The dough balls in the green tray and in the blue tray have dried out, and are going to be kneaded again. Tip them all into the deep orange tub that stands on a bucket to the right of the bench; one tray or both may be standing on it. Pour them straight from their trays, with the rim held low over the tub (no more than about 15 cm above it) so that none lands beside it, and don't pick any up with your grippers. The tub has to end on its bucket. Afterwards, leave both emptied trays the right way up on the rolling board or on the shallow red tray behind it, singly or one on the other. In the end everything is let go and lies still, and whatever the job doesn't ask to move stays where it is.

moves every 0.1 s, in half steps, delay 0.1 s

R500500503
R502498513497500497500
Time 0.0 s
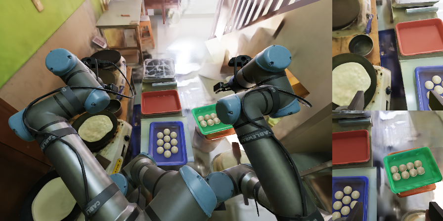C553 R571629375499587549600500501087 L425631376500587550600501498088

R503496528493498496500
R508494547489496495500
R512496562486496495500
R516500579483494492500
R521508593480494492500
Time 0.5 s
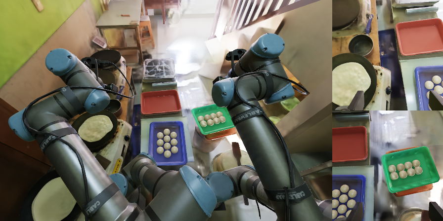C553 R572628384501590543600497503087 L425631376500587550600501498088

R529520608477492492500
R540534619474492492500
R550550629472492495500
R563568636470492496500
R576588640469490501500
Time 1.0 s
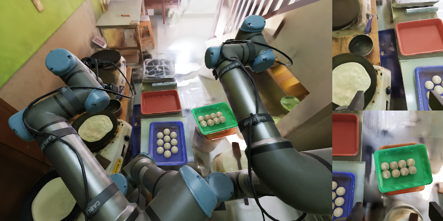C553 R580636410504597525599493511087 L425631376500587550600501498088

R589610638469490501500
R603632632468490505500
R614652621469490506500
R624672608470490510500
R629688588471490513500
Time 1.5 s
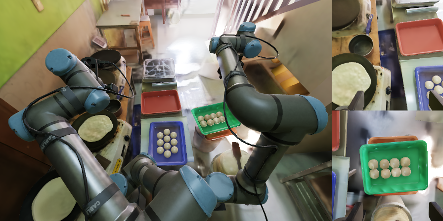C553 R602664440501600501598499520087 L425631376500587550600501498088

R631698568472492515500
R630706547473492516500
R626706527478494517500
R619704509479494519500
R609696494482496519500
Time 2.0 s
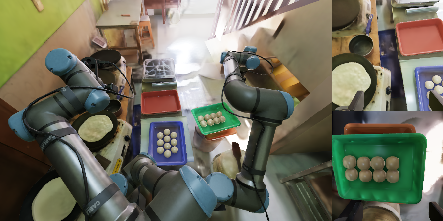C553 R630709453489597480596516525087 L425631375500587550600501498088

R594682480483496517500
R582664473486498517500
R567640468489498514500
R553614471493498513500
R536584474494498509500
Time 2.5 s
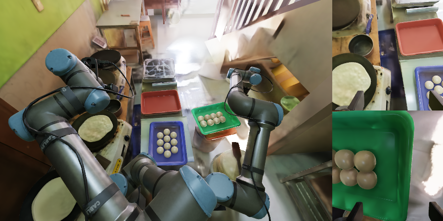C553 R650746448477592469592531524087 L425631375500587550600501498088

R521552484497500506500
R510524493
R504506499
hold
hold
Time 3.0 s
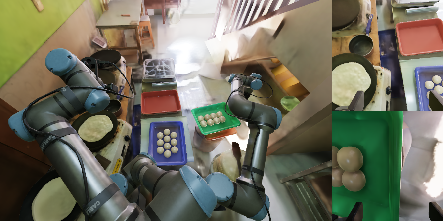C553 R653755445475591467591534524087 L425631375500587550600501498088

hold
L501500504
L505502515499500496500
L509504537496500490500
L517506558493502485500
L527512579490502479500
L539522595487502476500
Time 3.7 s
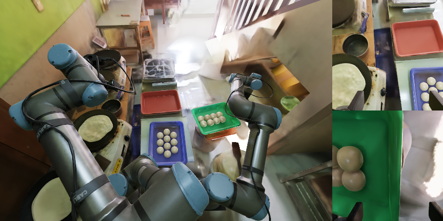C553 R653755445475591467591534524087 L427632382506588547600494498088

L553534615484502473500
L570550629480502472500
L593566640475502471500
L617588644470502474500
L643608643466502475500
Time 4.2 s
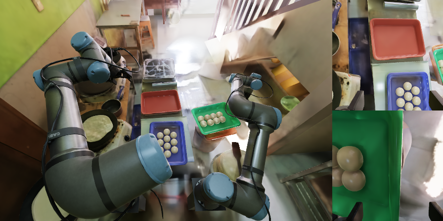C553 R653755445474591467591534524087 L442642410526591533596473499088

L668632634463500478500
L692652621460500481500
L714672601457500487500
L731688575456502491500
L652626538473500496500
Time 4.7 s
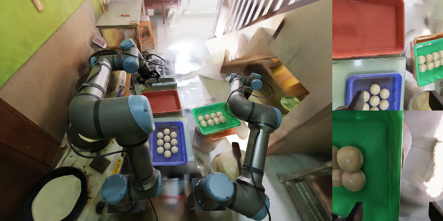C553 R653755445474591467591534524087 L483675437540592504591460509088

L655632518473500499500
L673652503470500502500
L654636501473502502500
L645634482476502505500
L654646465475500506500
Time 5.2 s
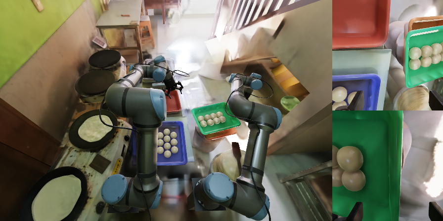C553 R653755445474591467591534524087 L520707440540590483591463518088

L703696440466500509500
L674680429470500510500
L646660424475502512500
L613632429480502512500
L582598443486500509500
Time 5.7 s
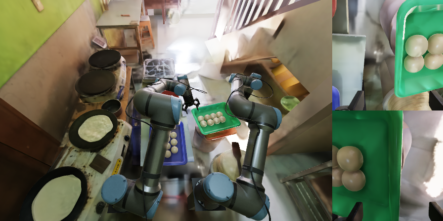C553 R653755445474591467591534524087 L556744426533587464594475524088

L549560464492500506500
L521526484
L507508496
hold
hold
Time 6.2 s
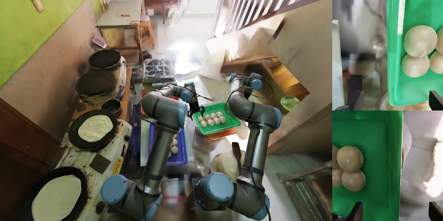C553 R653755445474591467591534524087 L565754420529586459595479525088

hold
R497512497500500500460 L504512501500500500460
R493522496500500500460 L507524501500500500460
R493524496500500500460 L509524503500500500460
R492520500500500500466 L507524501500500500465
R490522502500500500482 L509526503500500500480
